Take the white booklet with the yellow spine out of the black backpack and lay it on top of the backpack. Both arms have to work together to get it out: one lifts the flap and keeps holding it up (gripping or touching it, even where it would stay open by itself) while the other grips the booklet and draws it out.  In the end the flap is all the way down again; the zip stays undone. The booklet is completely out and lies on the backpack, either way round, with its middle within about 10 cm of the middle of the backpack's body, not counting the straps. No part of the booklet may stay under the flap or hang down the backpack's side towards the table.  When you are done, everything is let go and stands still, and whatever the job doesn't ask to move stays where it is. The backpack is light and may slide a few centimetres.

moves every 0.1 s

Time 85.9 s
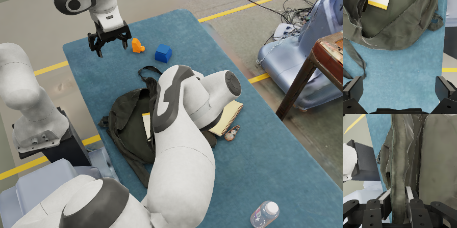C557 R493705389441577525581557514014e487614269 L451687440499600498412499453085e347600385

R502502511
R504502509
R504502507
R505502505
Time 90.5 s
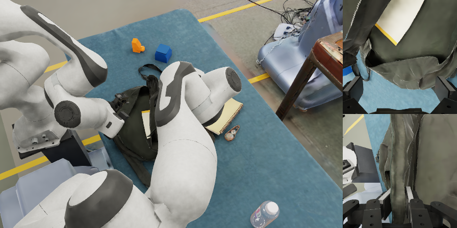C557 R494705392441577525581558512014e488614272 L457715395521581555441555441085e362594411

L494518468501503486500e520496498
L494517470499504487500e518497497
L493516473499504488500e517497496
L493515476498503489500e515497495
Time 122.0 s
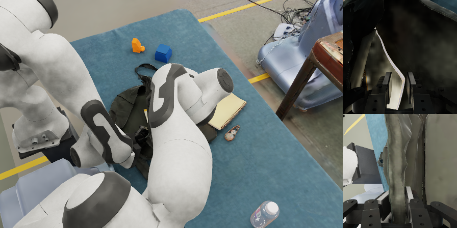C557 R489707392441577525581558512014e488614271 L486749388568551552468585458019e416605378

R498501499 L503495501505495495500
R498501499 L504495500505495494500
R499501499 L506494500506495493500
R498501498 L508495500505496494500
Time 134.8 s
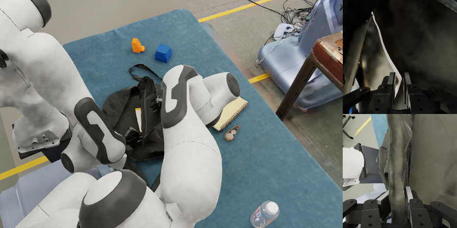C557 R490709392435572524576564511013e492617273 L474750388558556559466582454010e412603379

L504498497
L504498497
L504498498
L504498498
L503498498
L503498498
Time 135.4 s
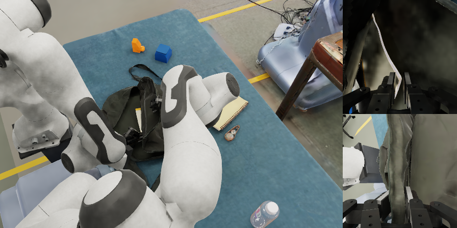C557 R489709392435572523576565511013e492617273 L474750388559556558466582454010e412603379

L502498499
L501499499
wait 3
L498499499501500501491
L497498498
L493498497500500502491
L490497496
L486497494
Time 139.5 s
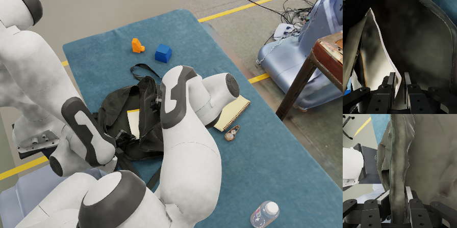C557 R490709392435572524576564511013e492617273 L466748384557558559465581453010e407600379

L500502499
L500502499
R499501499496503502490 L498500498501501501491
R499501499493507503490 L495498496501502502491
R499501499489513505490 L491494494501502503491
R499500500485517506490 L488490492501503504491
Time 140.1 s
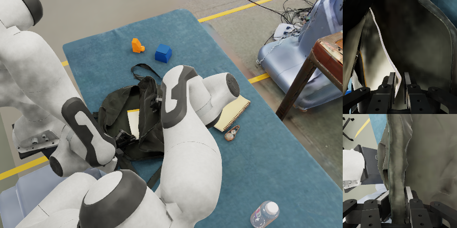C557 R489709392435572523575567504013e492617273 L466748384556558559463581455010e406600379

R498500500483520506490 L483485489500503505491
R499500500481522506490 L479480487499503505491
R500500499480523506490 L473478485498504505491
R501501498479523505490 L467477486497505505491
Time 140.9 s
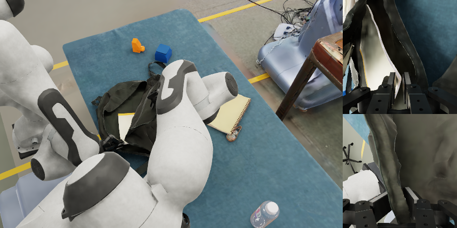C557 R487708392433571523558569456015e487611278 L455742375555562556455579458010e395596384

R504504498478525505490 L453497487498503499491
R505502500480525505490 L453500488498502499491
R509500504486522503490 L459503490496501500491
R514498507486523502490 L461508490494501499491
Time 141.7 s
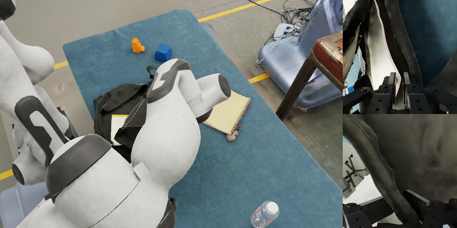C557 R481711389431571517538555426015e481606283 L447739373561556556459583462008e390595383

R525492512488525500490 L464526487493500500492
R526492512490523500490 L465527487493500502492
R527492513488526501490e486491508 L466527487493500503492
R528491513485530502490 L468526487492500504492
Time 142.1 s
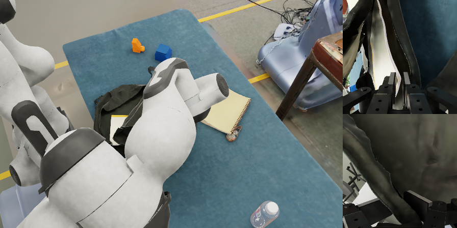C557 R480711389431571516530549418016e479605285 L445739373563553557462585462008e390596381

R529490514482533503490 L469526487492500505492
R529490514480535503483 L469526487492500505492
R529490514478537503482 L469526487492500505492
R528490514477538503481 L469526486492500505492
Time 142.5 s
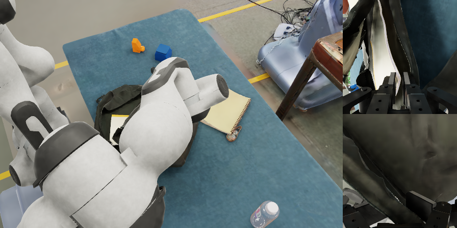C557 R480711388431571517516537409021e476603287 L445739374563553557463585463008e391596381

R528490514475539504479 L470526485492500506492
R529490514474541504478e479489514 L470526484492500506492
R529490515472544505478 L471526482491500506492
R529490515471546505477 L471526481491501506492
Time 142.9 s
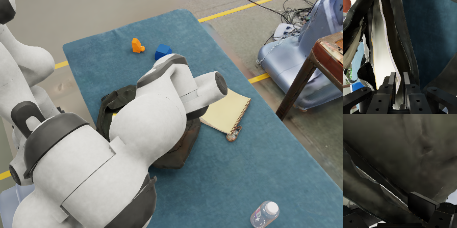C557 R479711389432571515505526403025e473601290 L445739375563552558464586463008e390596381

R529492514469549506476 L470527480491501507493
R528493513467552508474 L470528479491501507493
R527494513464555509473 L470528479490501507493
R525495512461558510473 L470529476490502508493
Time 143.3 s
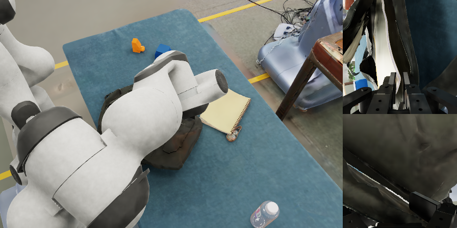C557 R480709390432572516496518402028e470600292 L445738377563549560466587464008e390596381

R525497510458560511490 L471530472489503508493
R524497508454564512490 L472531469488503509493
R524498507450569514490 L472531468488503509493
R524498507445575515490e481493514 L472531468487503509493
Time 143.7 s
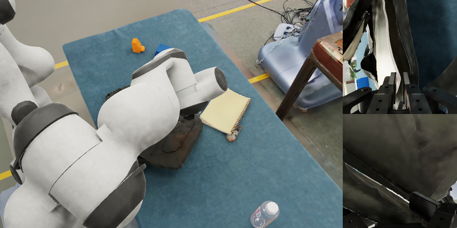C557 R480709390433572516494515401028e469599294 L444738378563549561466587465007e390596381

R524499507440580517490 L472532467487504509493
R523499506435586519490 L473532467487504509493
R523499506430591520490 L473532466487504509493
R523499506425597522490e475491519 L473532466487504509493
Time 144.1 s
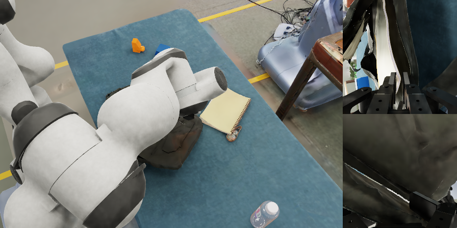C557 R480709391433572516493515401028e469599294 L444738378563549561466587465007e390596381

R523499506419602523490e474491520 L473532466487504509493
R522499506414608525490e473491521 L473532466487504509493
R522499505409613526490e471490522 L473532466487504509493
R521499505404619528490e470490523 L473532466487504509493
R521499505398624530490e469490523 L473532466487504509493
R521499505393630531490e469490524 L473532465487504509493
R521499505393630531490e469490524 L473532465487504509493
R521499505393630531490e469490524 L473532465487504509493
R521499505393630531490e469490524 L473532465487504509493
R521499505393630531490e469490524 L473532465487504509493
R521499505393630531490e469490524 L473532465487504509493
R521499505393630531490e469490524 L473532465487504509493
R521499505393630531490e469490524 L473532465487504509493
R521499505394629531490e469490524 L473532465487504509493
R521499505394629531490e469490524 L473532465487504509493
R521499505394629531490e469490524 L473532464487504509493
R521499505394629531490e469490524 L473532464487504509493
R521499505394629531490e469490524 L473532464487504509493
R521499505394629531490e469490524 L473532464487504509493
R500500500500500500490 L500500500500500500493
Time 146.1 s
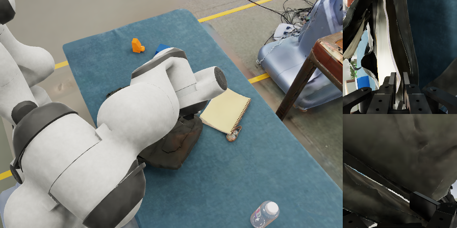C557 R480709391433572516492514401029e469599294 L444737379563548561467588465007e390596381

hold
R504501499
R501504497 L498504496
R502504498498504503490 L497504497
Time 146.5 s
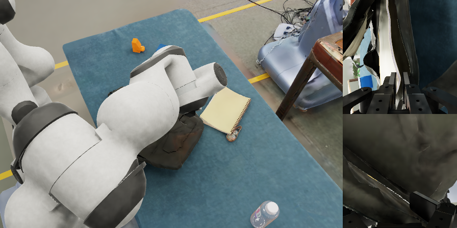C557 R481708391434574514497516401029e469599294 L445736380563547562468588466007e390596381

R501504498498505504490e504502499 L497504497
R501503498497506504490e503502499 L497504497
R501503498497506503490 L497504497
R501503499497507503490 L498503498
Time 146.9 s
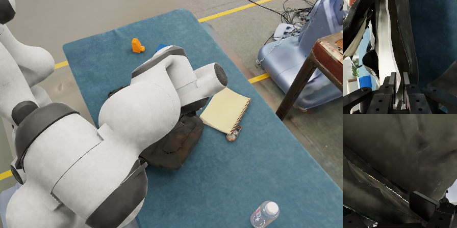C557 R481708391434574514498517401029e470600294 L445737379563547562468588466007e390596381

R501503499497507503490 L498503498
R501502500497507503490 L498503498
R501502500497507503490 L498503498
R501502500497507502490 L498503498
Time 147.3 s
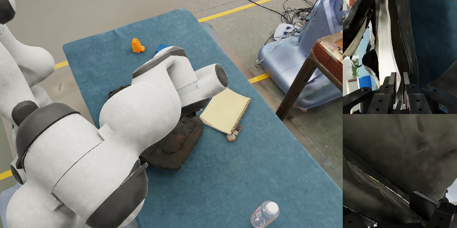C557 R481709391433573514498516401029e470600294 L445737379563547562467588466007e390596381

R500502501497506502490 L498503498
R500502501497506502490 L498503498
R499502499502503499490 L498503498
R497502496507499496490 L498503498
R495502494512496494490 L498503498
R495503492516493491490 L498502498
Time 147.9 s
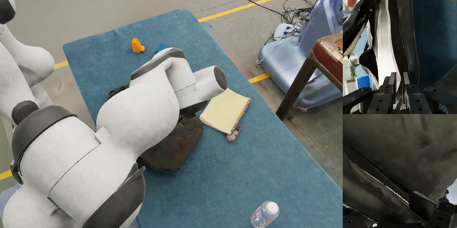C557 R480708390434573517500522402027e468599292 L444738379562549561467587465007e390596381

R496505491518490488490 L498501499
R497507491519489487475
R496507492519488487479 L499500500
R494505493520486488484
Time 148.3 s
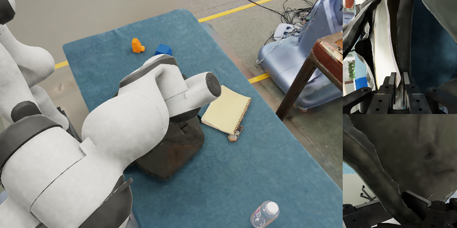C557 R480709388441577523510535407011e465598286 L444738378562550560466587464007e390596381

R492503492521485488488 L499499502
R490500492522484489491 L499499501
R489498492523483489493 L498500501
R488496492523483489500 L498500501
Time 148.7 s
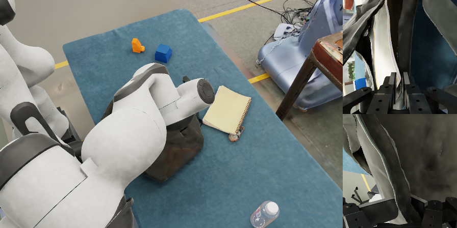C557 R480711386446580528525547415001e466599278 L444738377563550560465587465007e390596381

R488495492524483489500 L497500502
R488495492524483489500 L497500502
R488495493524482488500 L496500503501498498493
R488495494524481487500 L496500503501497498493
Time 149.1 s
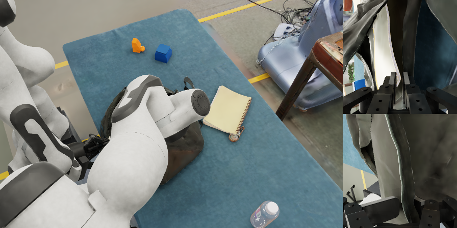C557 R479712384449579535538557427000e468602269 L443739376563550559464587465007e391596380

R488494495524481487500 L495500503501497498493
R488493496525481486500e507522455 L495500502501497498493
R488492496525481486500 L494500502501497497493
R489491497526481486500 L494500502501497497493
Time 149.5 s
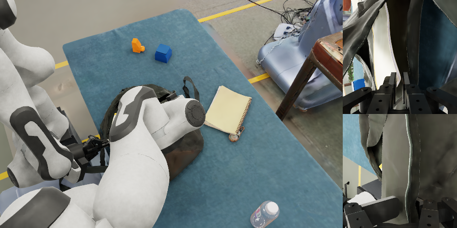C557 R478713383452578540550562440000e470605262 L442740375563550559464586465007e391596379

R489490499527480486500 L494500501501497497493
R491488501527480486500 L495499501501497497493
R491487503523484488500 L497498502501497497493
R493486504518488491500 L498497502501498496493
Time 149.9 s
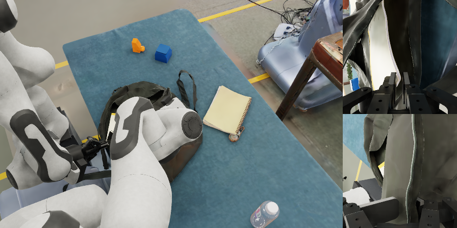C557 R477713381453575547562566457000e472610255 L441741375562551560463586465008e392597377

R494486505514490493500 L499496502500498496493
R495487504512491493500 L500495503500498496493
R495488504511492493500 L500495503501498496493
R496489504511492493500 L500494503501498496493
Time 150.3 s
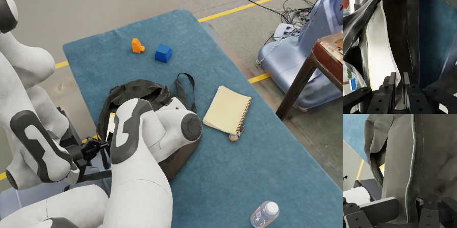C557 R476712382453574548564566461000e473612253 L441741375562550560464586464008e392597377

R495489503510493494500 L500495503501499497493
R496491502508495496500 L501496502
R497493501505497497500 L501497501
R499497500502498498500 L501498501
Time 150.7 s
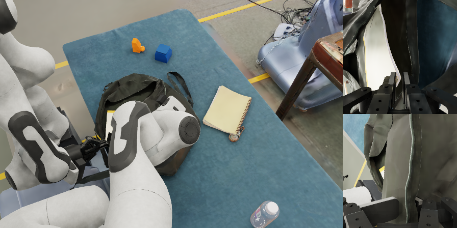C557 R475710382454571552568567470000e473614249 L440740375563548561466587465008e392597377

hold
R500502500
R500503500
R500504500
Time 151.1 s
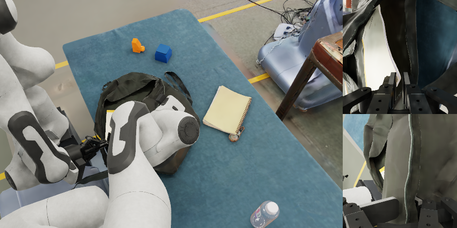C557 R475709382454571553569566471000e472614249 L440740375563548561467588465008e392597377

R500504500
R500504500
R500504500
R500504500
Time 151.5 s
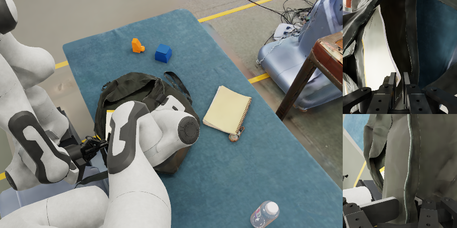C557 R475709382454571553569566471000e472614249 L441740375563548561467588465008e392597377

R501504500
R501504499
R502504499
R502503499
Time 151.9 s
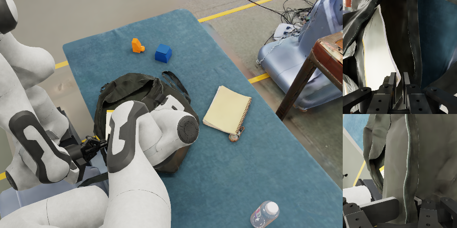C557 R474710382454572552569566471000e473614249 L441740375562549561467587465008e392597377

R502502499
R502501500
R502500500
R502500500
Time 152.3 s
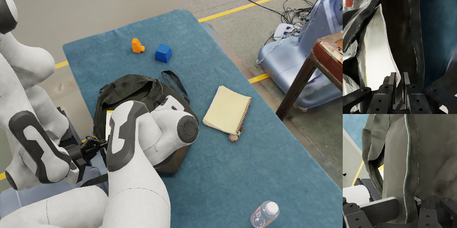C557 R475710382454572551569565470000e472613250 L441740375562549561467587465008e392597377

R502499501
R502499501
R502499501
R502499501
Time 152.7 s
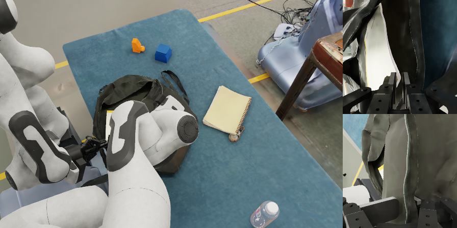C557 R475710382454572551569565470000e472613250 L441740375562549561467587465008e392597377

hold
hold
hold
hold
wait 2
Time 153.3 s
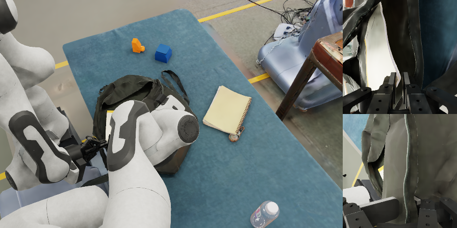C557 R475710382454572552569566470000e472613250 L441740375562549561466587465008e392597377

R498504502498500500500
R496507505496500499500
R494511507494500498500
R493513509492500498500
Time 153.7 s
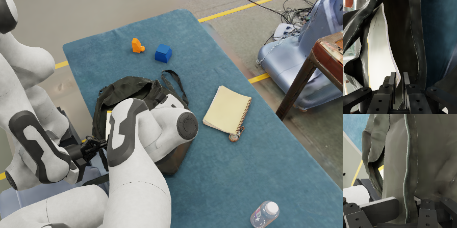C557 R474711383454574549569565468000e473612253 L441740375562549561466587465008e392597377

R493515510491500497500
R494516509491500496500
R494518508491500496500
R494519506491500496500
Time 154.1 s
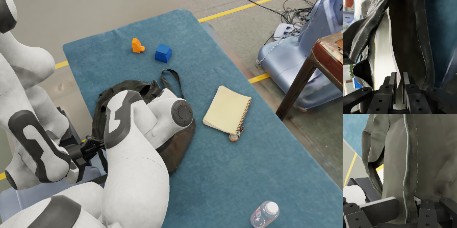C557 R472714387455578543571561464000e474608262 L441740375563549561466587465007e392597377

R494519505491500497500 L500500499
R495518503492500497500 L499500498
R497516502493500497500 L499500497
R498513499495497497500 L498500496
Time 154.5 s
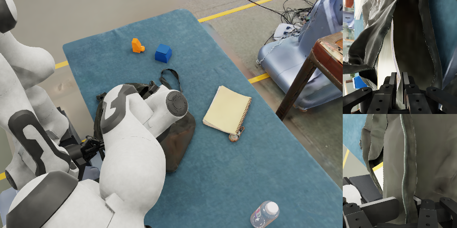C557 R470717389456582538572557460000e474605269 L441740375563549561466587465007e392597377

R498510498497493498500 L497500495
R498508497498490499500 L496500494
R497507496499487499500 L495500493
R497507495499484498500 L494499492
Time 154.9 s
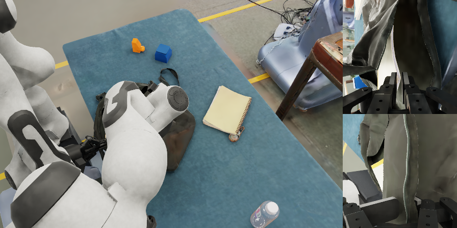C557 R469718390454582533575556464000e475604272 L440740375563548561466587465007e391597377

R495507495500483498500 L494499491
R495507494499483498500 L494499490
R495508493499482497500 L494499489
R497508492499486497500 L495500490
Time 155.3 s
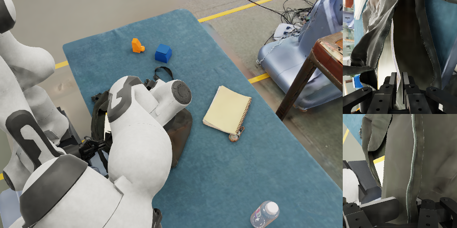C557 R468718390450582528578557474000e476605275 L439740374563549561466587465007e391597377

R498508492499489497500 L496500491
R500508491500492497500 L497500492
R500508491500494497500 L497500493
R501508490500495497500 L497500493
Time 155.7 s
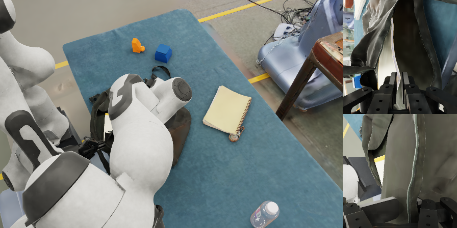C557 R467718391449582526579557477000e477605276 L439739374563549561466587465007e391597377

R501508490499495497500 L497500493
R500508491499496498500 L498500494
R500507493499497499500 L498501496
R500505495 L499501498
